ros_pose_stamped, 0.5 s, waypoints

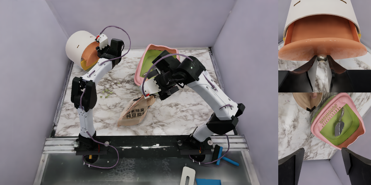R 225 -98 326, 29 31 -90, 77 49 41, 80. L 524 263 219, 65 72 -25, 74 -68 -2, 22. Camera -175 10 951, 49 1 -87, -1 -100 -2
right_pose: {position: {x: 0.2250, y: -0.0978, z: 0.3258}, orientation: {x: 0.459, y: 0.861, z: 0.211, w: 0.056}}
right_gripper: {position: 0.0796}
left_pose: {position: {x: 0.5242, y: 0.2634, z: 0.2190}, orientation: {x: -0.725, y: -0.311, z: -0.559, w: 0.256}}
left_gripper: {position: 0.0215}

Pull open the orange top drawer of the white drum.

right_pose: {position: {x: 0.2248, y: -0.0978, z: 0.3258}, orientation: {x: 0.460, y: 0.861, z: 0.211, w: 0.057}}
right_gripper: {position: 0.0801}
left_pose: {position: {x: 0.4809, y: 0.2218, z: 0.2193}, orientation: {x: -0.735, y: -0.307, z: -0.553, w: 0.244}}
left_gripper: {position: 0.0000}
